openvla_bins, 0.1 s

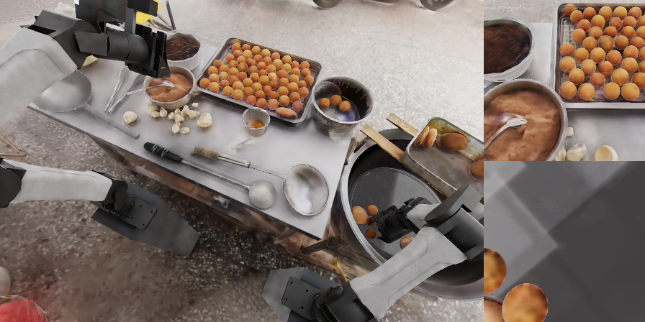R 525 276 875, 22 35 91, 42 81 -41, 52. L -219 -239 594, 29 -31 90, 92 36 -18, 42. Camera 946, 0 -45 -89

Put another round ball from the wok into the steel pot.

128 128 128 128 128 128 186 128 128 128 128 128 128 144
